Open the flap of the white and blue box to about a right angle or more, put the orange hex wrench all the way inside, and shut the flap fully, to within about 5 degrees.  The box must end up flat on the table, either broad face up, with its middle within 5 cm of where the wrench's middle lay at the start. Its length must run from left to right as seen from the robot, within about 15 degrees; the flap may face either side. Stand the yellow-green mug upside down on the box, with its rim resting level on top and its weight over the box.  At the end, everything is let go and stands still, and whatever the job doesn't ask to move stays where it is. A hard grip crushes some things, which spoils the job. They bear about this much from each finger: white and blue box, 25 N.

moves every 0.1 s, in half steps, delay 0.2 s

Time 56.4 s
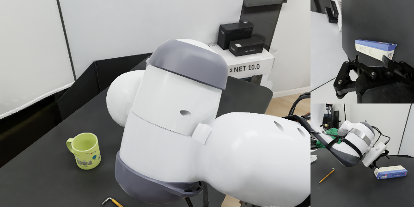C538 R502665449508567574490574434088e501560319

R508498444495504496500
R509490447496506498500
R511486452498508499500
R513482458498508499500
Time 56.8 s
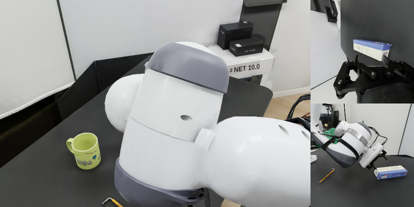C538 R501666445507568573492574433088e501559316

R513480462498508499500
R514480465500510500500
R514480465500510500500
R515482467500508500500
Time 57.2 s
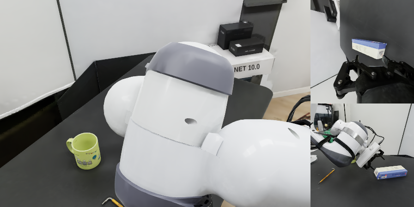C538 R500665441507568573493573432088e502558313

R515484472500508500500
R516486479500510500500
R517488483500510500500
R516488485500510500500
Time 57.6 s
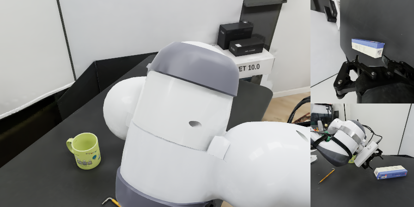C538 R500665438507568573493573432088e502556310

R514488484500510500500
R511490485500508500500
R506492487
R503496493
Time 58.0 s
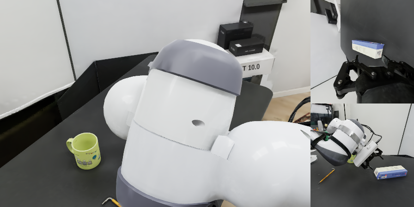C538 R501664438509568573491574433088e503555309

hold
hold
R500502504
R500502504
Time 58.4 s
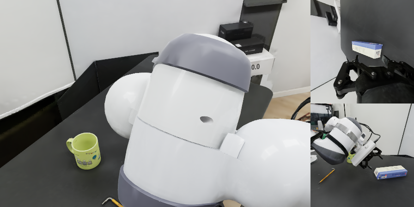C538 R502663436511568573490573433088e504553308

R500502504
R500502504
R500502504
R498502504
R498502504
R497502505
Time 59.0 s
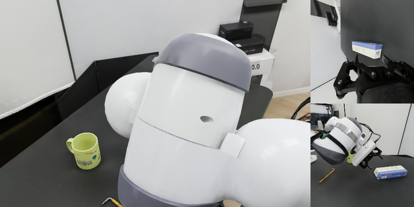C538 R502663436511568572490573433088e504553308

R503504499495512506460
R505506494490526513460
R505508485484536519460
R499510478480542524460
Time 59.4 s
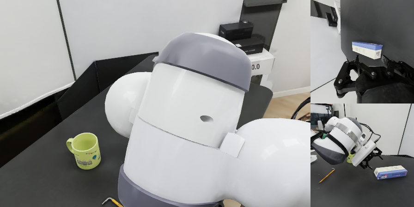C538 R503663436512568572488573433080e504552309

R496508471477544527460
R495508469476546528462
R494508466475546530471
R495508464475546530480
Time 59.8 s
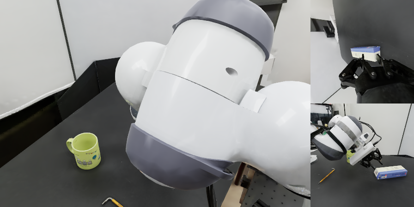C538 R506664435520573565469568434045e509543315

R497508463476548528489
R497508463476548528500
R495510463477548527500
R495514463477546527500
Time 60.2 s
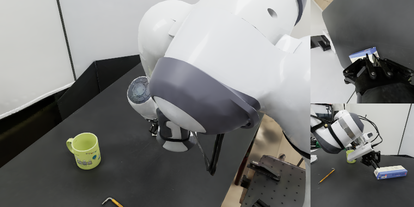C538 R508665432524582551443555439020e519532325

R496516465477546527500
R498518466477546527500
R497520470477548525500
R496522471477548525500
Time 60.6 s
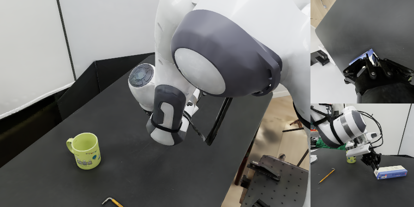C538 R509667430524589540426544448020e525527332

R492524474477548525500
R491526476477546525500
R490528478477546525500
R490528480477546525500
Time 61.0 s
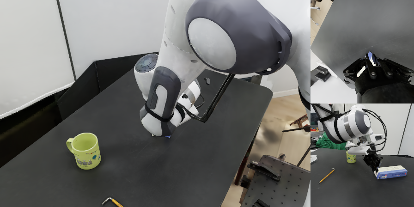C538 R510669428521594526412530464020e530526339

R489528482477546525500
R489528482477544525500
R486528482477544525500
R486528482476544524500
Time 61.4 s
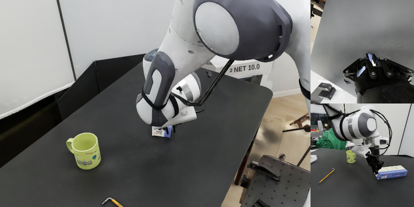C538 R510673428515598514403517485020e533526345

R487540485476540522500
R485552489479536521500
R488562492484524515500
R489568495489512510500
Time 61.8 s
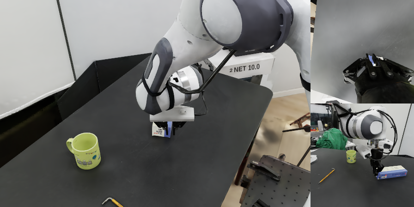C538 R510675428505600503400505507020e537527351

R488560492491504505500
R486554496494500504500
R485546500
R486540498
